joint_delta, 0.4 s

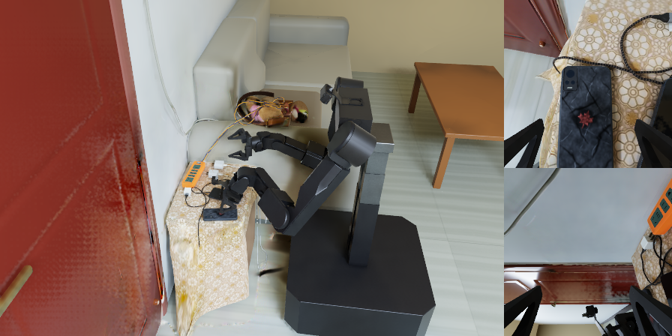R joints -6 3 -6 -103 -92 -20 33, 490 -164 193, 88 47 0, 0 0 -100, 91. L joints 33 -9 -59 85 22 66 -67, 488 75 58, 56 10 -82, 19 -98 0, 93. Camera 162 1500 1239, 11 -82 -56, -99 -14 0

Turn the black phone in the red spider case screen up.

R500500500500500500500501 L494503515482523479536501
